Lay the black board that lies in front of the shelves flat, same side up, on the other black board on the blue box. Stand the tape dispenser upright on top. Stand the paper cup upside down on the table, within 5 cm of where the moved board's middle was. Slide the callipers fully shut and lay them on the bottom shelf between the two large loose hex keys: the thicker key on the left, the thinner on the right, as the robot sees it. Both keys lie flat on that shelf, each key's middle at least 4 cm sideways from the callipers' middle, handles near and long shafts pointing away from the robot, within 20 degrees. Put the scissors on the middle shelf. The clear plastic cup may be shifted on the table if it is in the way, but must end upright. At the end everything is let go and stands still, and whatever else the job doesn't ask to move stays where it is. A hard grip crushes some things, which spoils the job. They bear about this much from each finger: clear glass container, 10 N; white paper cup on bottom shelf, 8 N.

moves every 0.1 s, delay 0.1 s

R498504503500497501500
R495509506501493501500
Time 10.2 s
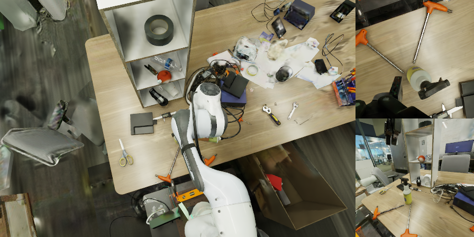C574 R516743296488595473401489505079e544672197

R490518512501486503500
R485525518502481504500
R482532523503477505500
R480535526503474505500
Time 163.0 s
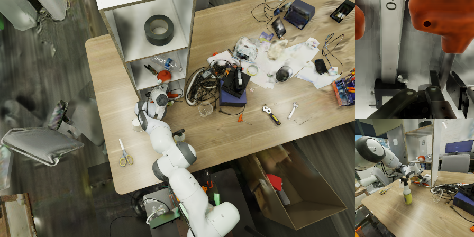C574 R460851401478582552407498463011e499751267

R496497502
R497497501
R499498501
R500498500
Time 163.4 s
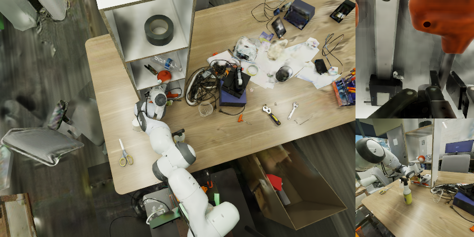C574 R458850401478582553408500462011e499752267

R501498500
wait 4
R501499499500500500522
R501499499500500500522
R501499499500500500521
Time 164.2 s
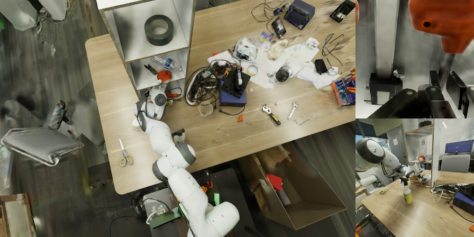C574 R458850401478582553408500462015e499752267

R501500499500500500512
R501501498
R501502498
R501502498
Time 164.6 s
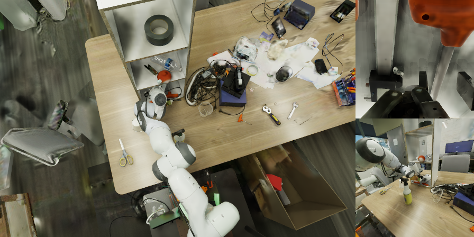C574 R458850402478582553408500462032e499752267

R501502498
R501502498
R501502498
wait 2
R501492495
R503483491
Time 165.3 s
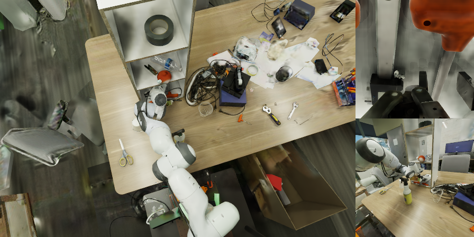C574 R459850401479582553407500462032e499751267

R511478480
R518476470
R520480467
R523484459498500500516
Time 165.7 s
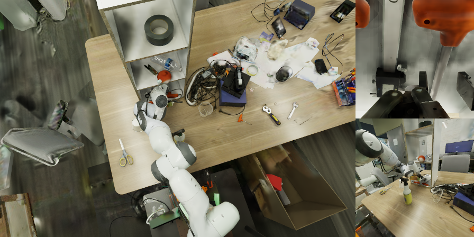C574 R461846398478581554407500462032e499743266

R525486455498500500516
R527488452498501500514
R513478446496502501505
R500468442495503502500
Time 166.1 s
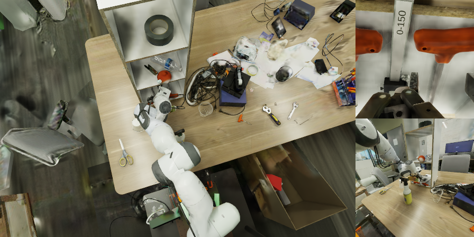C574 R466843387478582553407499463049e501729264

R485457442494505503500
R475451443493506503500
R471451444492508503500
R471453445491508504500
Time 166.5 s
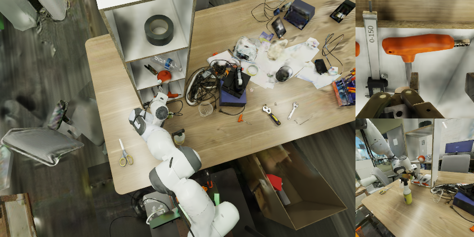C574 R459832372476584550406494466048e500715255

R472457446491508504500
R474460447491508503500
R479468451492507502500
R482475455493506502500e500474463
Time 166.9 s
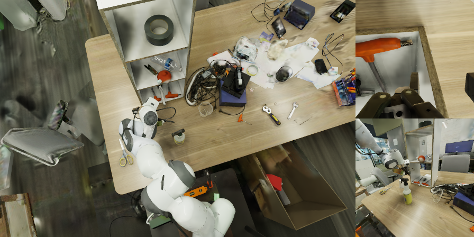C574 R446819357476586545405488472048e494704240

R484481458494505502500e502478469
R486487460496504501500
R485490461497503500500
R484492460497502500500
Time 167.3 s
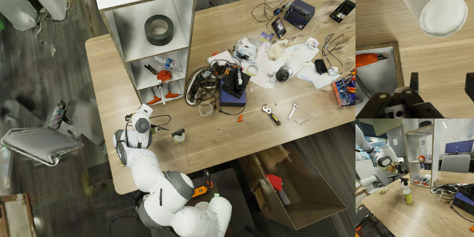C574 R438814343476588542404485475048e493698230

R483496460499501499500
R484500461
R485502462501501499500
R487506465503500498500
